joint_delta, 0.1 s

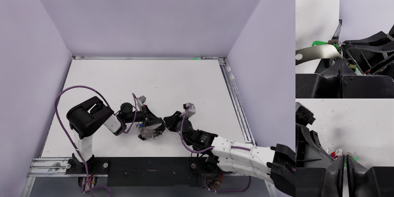R joints 56 56 16 12 31 53, 216 -93 114, 85 35 -39, 8 -83 -56, 3. L joints -42 113 30 73 38 -86, 210 -54 102, 18 -97 -15, 7 -14 99, 1. Camera -110 11 854, 52 0 -86, 0 -100 0

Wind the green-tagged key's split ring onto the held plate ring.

R504502498514514503497 L494496495469483501499
